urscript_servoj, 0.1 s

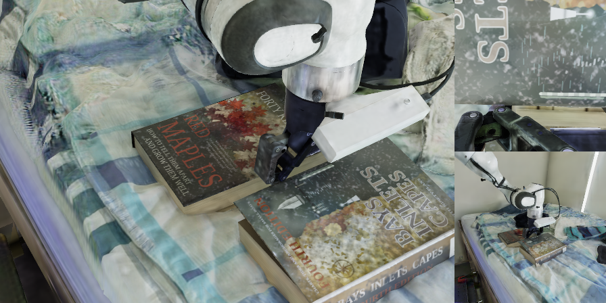R joints 10 8 -12 -123 5 132 -101, 558 -7 72, -1 1 -100, -100 -9 1, 88. Camera 190 -502 691, 33 65 -68, 89 -45 0
servoj([0.1827, 0.1442, -0.2043, -2.1463, 0.0850, 2.2971, -1.7576])
rq_move(0)

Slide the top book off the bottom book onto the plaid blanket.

servoj([0.1646, 0.1524, -0.2164, -2.1588, 0.0865, 2.3209, -1.7871])
